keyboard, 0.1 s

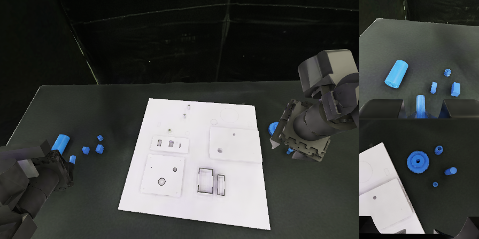R 235 415 187, 17 93 32, 84 3 -54, 45. L -331 494 182, -14 51 85, 99 1 16, 11. Camera 533, -3 82 56, 100 4 0

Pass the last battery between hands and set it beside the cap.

R> d2 x1 L> a1 f3 x11
